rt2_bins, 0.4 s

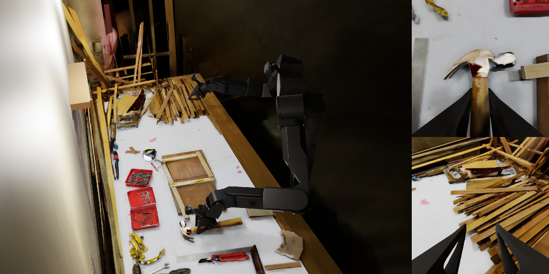R 528 -419 146, 81 -7 -58, -8 -100 0, 53. L 340 490 18, 43 15 -89, 34 -94 0, 28. Camera 153 1562 1228, 12 -82 -56, -99 -14 0

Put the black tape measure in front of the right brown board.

0 128 128 128 128 128 128 120 128 129 129 128 128 129 129
